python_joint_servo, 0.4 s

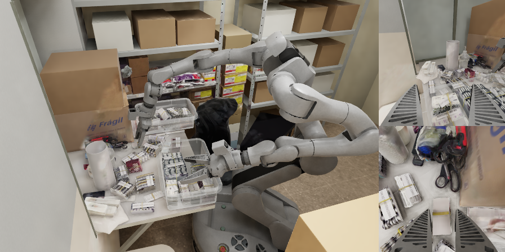R joints 28 -20 -89 -55 94 -62 -17, 669 -90 41, 31 10 -95, 47 -88 7, 58. L joints 127 -4 -8 -163 -5 17 -5, 342 270 198, 93 3 -36, 3 -100 0, 119. Camera 219 1010 932, 11 -82 -56, -99 -14 0
right.servo_j([0.483, -0.343, -1.557, -0.956, 1.645, -1.074, -0.289])
right.gripper.move(0.058)
left.servo_j([2.216, -0.069, -0.147, -2.840, -0.092, 0.296, -0.083])
left.gripper.move(0.119)

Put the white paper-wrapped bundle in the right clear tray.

right.servo_j([0.467, -0.330, -1.569, -0.935, 1.627, -1.054, -0.270])
right.gripper.move(0.060)
